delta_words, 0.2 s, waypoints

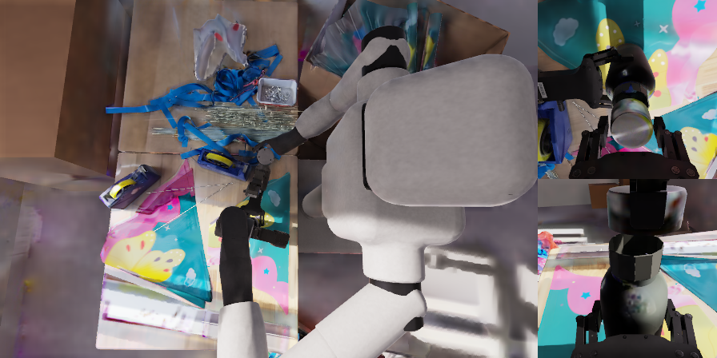R -70 996 -6, -25 14 -96, -97 0 25, 67. L -78 885 -9, -1 100 0, -29 0 -96, 52. Camera 1126, 0 99 17, 100 0 0

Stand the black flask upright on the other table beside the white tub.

R right 1 tipaway 0 close 41 L right 7 down 15 near 1 cw 3 tipright 1 close 41
